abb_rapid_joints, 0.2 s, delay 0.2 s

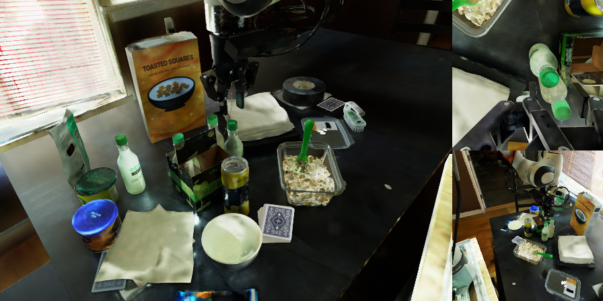R joints -4 13 5 -126 -2 138 22, 554 15 207, 0 0 -100, 31 95 0, 42. Camera 206 496 533, 49 -63 -60, -81 -58 -5
MoveAbsJ [-3.7,12.7,5.1,-125.9,-2.4,137.9,22.1], vmax, fine, tool0;
g_MoveTo 41.8;

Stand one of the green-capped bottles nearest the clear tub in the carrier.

MoveAbsJ [-3.6,17.2,4.9,-126.3,-3.2,142.8,22.6], vmax, fine, tool0;
g_MoveTo 41.7;
